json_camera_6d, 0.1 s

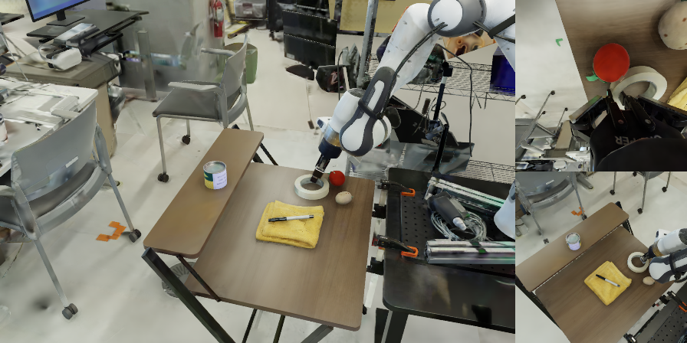R 195 20 1523, -30 73 62, -34 52 -78, 21. Camera 882, 0 -83 -55
{"arm": {"position": [0.195, 0.020, 1.523], "rotation": [0.890, 0.446, -0.092, -0.342, 0.521, -0.782], "gripper": 0.021}}

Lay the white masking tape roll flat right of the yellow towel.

{"arm": {"position": [0.177, 0.016, 1.529], "rotation": [0.887, 0.456, -0.075, -0.333, 0.518, -0.788], "gripper": 0.000}}
